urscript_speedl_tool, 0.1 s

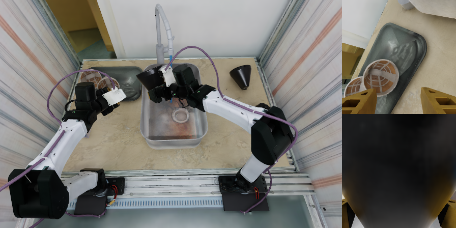R -60 627 483, -72 50 49, 66 26 70, 81. L -265 663 468, 19 60 78, 50 62 -60, 39. Camera 849, -1 87 49, 100 1 0

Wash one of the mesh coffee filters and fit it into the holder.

speedl(in_tool([-0.060, 0.083, 0.111, -0.72, -0.35, 0.84]), a=5) # right
rq_move(145) # right
speedl(in_tool([-0.163, -0.058, 0.170, 0.55, -0.17, -0.13]), a=5) # left
rq_move(144) # left
